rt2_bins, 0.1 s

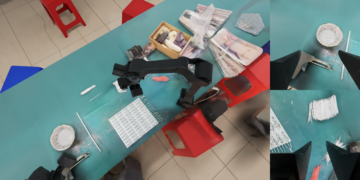R 322 -225 77, 15 -8 -98, 75 -64 17, 33. L 361 314 162, 59 0 -81, 1 -100 1, 86. Camera 150 3 785, 18 -27 -95, -84 -55 -1

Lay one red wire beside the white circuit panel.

0 114 111 128 131 132 121 134 128 128 128 128 128 128 1
